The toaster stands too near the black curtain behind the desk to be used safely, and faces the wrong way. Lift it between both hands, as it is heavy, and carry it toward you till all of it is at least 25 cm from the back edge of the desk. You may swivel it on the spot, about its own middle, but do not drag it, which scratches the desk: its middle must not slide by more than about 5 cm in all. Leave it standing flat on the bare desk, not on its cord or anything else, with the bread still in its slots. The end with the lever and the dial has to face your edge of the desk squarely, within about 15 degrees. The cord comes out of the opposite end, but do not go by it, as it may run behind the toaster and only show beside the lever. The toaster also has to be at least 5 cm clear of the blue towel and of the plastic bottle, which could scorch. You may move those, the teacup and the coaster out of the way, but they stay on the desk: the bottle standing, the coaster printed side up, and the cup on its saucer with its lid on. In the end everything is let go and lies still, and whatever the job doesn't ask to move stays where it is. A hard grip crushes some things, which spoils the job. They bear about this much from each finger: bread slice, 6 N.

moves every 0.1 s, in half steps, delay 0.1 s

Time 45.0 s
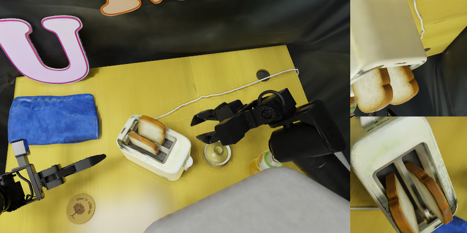C568 R517669309443582502450463578017e611643250 L449682288585519549532407481009e411634189

R508510553502466478484e493448600 L489512436489464491491
R509510545502470480500e496446588 L492510445491468493500
R513508542502476480500 L491508453493474493500
R511508527502484486500 L491502471496482496500
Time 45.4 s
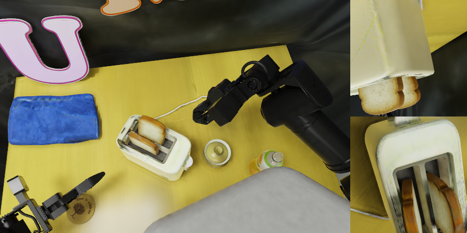C568 R518670317454588492431469565000e609636265 L449684278575518564528404494000e421636172

R506504517501490492500e504468533 L492502483498488500500
R506506505498496496500e512474519 L491498495500494502500
R509506505 L490496499
R506506501 L490494503
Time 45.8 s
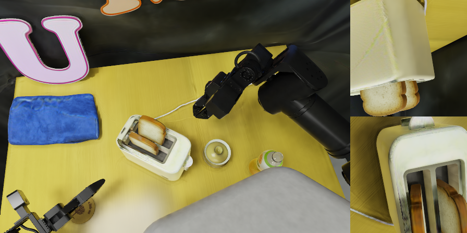C568 R518671319458590489425472560000e609631271 L449685274570518569527404498000e427635166

R506504503 L492496503
R506504503 L492498503
R506506501 L492498503
R504504500 L494498503
